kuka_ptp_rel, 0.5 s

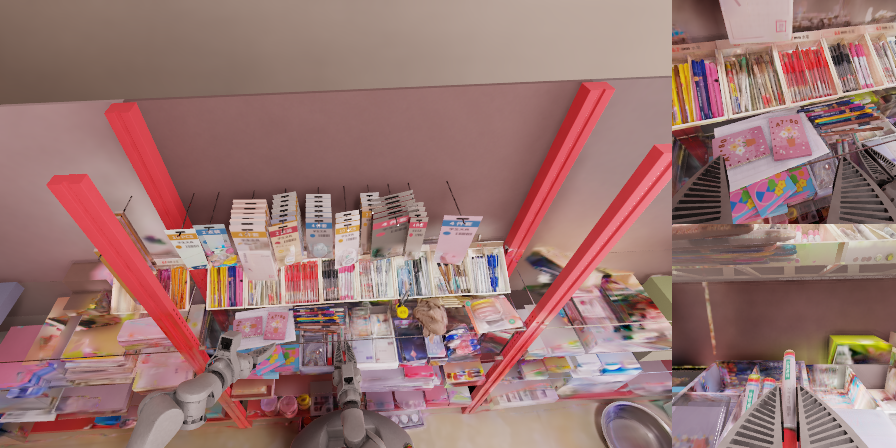R joints -75 -2 -42 -72 5 14 -38, 564 21 110, 98 5 -19, 5 -100 0, 15. L joints 107 63 -55 -140 -110 64 32, 460 301 377, 72 -20 -67, -27 -96 0, 118. Camera -50 49 1421, 69 -2 -72, -5 -100 -2

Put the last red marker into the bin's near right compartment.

R: PTP_REL {A1 2.79, A2 2.46, A3 -0.08, A4 11.08, A5 0.40, A6 7.67, A7 0.89}
R: GRIP(28.2)
L: GRIP(118.6)
